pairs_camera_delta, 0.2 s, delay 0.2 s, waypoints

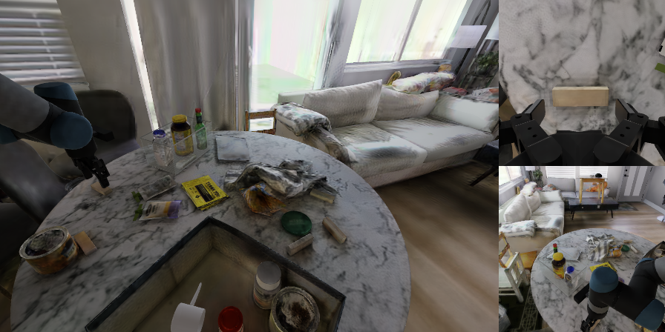R -497 48 714, -2 83 56, 88 29 -39, 83. Camera 494, 2 -83 -56

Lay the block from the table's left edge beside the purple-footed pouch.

position x=-1 y=+26 z=+15 rotation rx=-0.1 ry=-0.5 rz=-0.3 grip=+1
